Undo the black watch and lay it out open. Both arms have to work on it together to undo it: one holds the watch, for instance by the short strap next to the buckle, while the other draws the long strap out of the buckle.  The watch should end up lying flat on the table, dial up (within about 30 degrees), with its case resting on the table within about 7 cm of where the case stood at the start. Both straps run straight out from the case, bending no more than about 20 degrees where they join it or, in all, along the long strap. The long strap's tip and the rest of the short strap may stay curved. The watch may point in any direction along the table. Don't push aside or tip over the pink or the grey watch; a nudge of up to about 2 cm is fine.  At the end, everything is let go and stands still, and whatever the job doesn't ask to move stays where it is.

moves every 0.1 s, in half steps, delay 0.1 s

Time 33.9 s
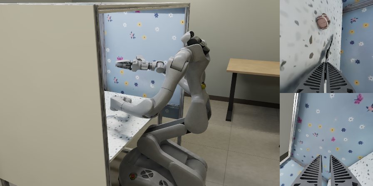C520 R455611726401491493489584554025e603656696 L485693708523548584515413546003e509633570

hold
L500504500507504506498
L500508500513506510498
L498512496507504506498
L500512496507504506498e491488493
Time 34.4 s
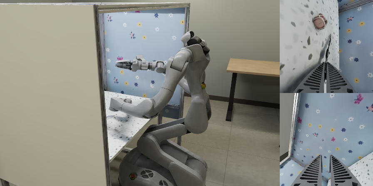C520 R455611726401491493489584554025e603656696 L485693708524544586520411540003e509633570

L500514496511506511498e488484492
L488514492512504513498
L487512495511504511498
L490510497504502505498
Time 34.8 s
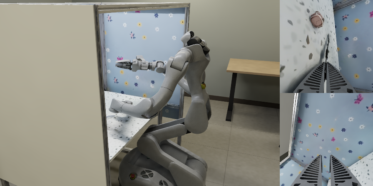C520 R455611726401491493489584554025e603656696 L487694707526538589527409531003e508631569

L490506497
L493504499
L497504499
L497504499
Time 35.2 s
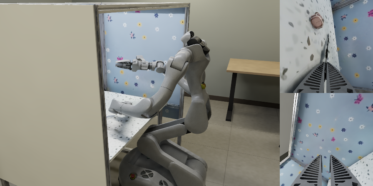C520 R455611726401491493489584554025e603656696 L486695707525538589528409531003e508631569

L497504499
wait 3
L501498502500500500514
L502492504500500500509
L504488505500500500519
